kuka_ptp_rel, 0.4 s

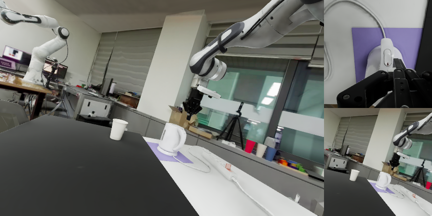R joints -10 36 0 -81 -1 119 -9, 719 -134 253, 4 -3 -100, 4 100 -2, 0. Camera 149 347 270, 89 -46 -1, -44 -85 30

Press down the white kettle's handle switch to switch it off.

PTP_REL {A1 -0.16, A2 2.02, A3 0.02, A4 2.63, A5 0.06, A6 -0.80, A7 -0.08}
